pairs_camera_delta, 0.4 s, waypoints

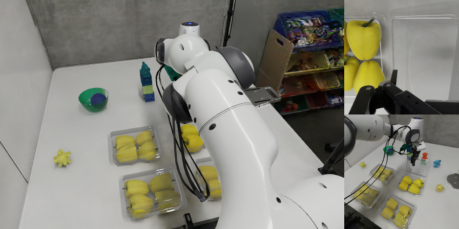R 67 -92 1172, 0 74 67, -29 -64 71, 87. Camera 860, 0 -75 -66

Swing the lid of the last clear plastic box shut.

position x=+10 y=+10 z=-41 rotation rx=-5.1 ry=+0.2 rz=-1.8 grip=+1
